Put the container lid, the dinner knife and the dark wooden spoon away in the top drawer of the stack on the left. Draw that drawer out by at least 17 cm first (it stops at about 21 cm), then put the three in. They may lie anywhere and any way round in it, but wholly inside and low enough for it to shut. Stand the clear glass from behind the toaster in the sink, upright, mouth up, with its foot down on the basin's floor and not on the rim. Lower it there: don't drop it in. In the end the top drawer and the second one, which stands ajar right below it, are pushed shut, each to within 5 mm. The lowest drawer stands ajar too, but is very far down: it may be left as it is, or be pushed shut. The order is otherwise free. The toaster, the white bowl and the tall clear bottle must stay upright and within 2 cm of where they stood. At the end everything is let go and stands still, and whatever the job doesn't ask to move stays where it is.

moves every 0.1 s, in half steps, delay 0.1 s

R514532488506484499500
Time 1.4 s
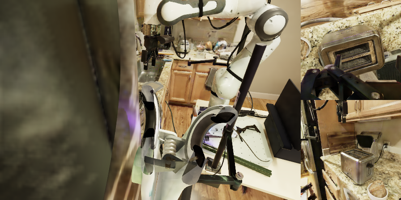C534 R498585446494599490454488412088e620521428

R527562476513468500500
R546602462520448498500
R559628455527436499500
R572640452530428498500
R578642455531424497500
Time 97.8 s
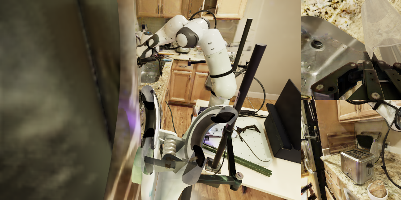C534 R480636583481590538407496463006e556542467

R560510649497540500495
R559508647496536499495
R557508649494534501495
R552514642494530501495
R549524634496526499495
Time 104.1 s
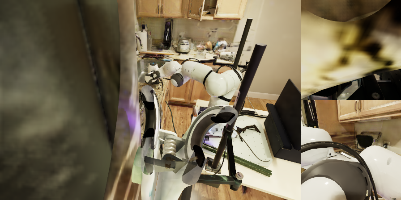C534 R501713628493592539400495495018e561619503

R501500498
R500488497
R498472499
R496450499
R495432496
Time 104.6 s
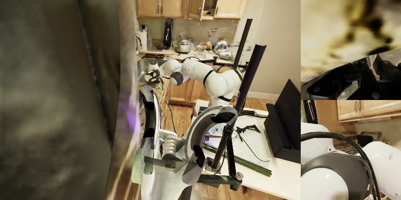C534 R501710628493592540400495494018e560614503

R496416492
R497410487
R498408483
R501408480
R504406483497500497511
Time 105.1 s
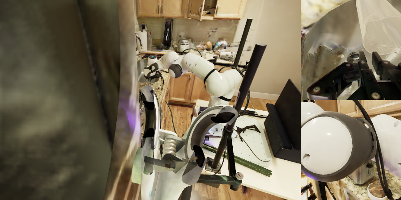C534 R499693628492591540400494494018e556599502

R507404485498500496511
R510402490498500496524
R513400493498502496515
R516412493497502495524
R518422494497502495514
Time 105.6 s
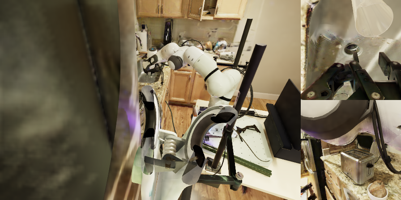C534 R498675626491591540400493494044e554584499

R517452495497500495509
R515476497498500493500
R516494500498500493500
R512500502499500494500
R511500506
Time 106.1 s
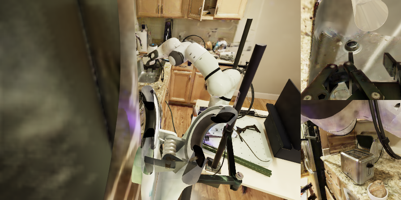C534 R499670625491592539400493494053e555578498

R509496508
R507494508
R505494507
R501496506
R499496504
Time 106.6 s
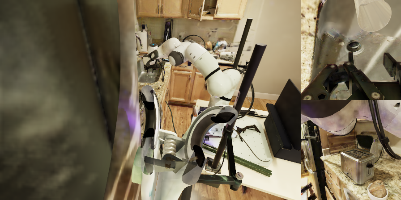C534 R500670625493592539400495494053e555578497

R496498505
R496498505
R496500505
R497502503
R499504504
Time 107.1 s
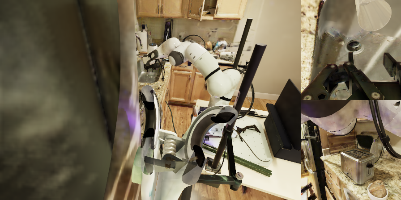C534 R500669625493592539400496493053e555578497

R500504503
R500504503
R499504504
R499504504
R499504504
R500504503
R500504503
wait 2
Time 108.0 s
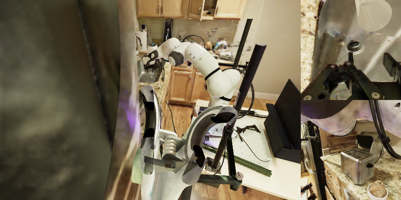C534 R500669626494592539400496494053e555578498

hold
hold
hold
hold
hold
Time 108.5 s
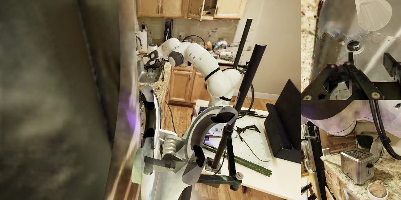C534 R500669626493592539400496494053e555579498

done
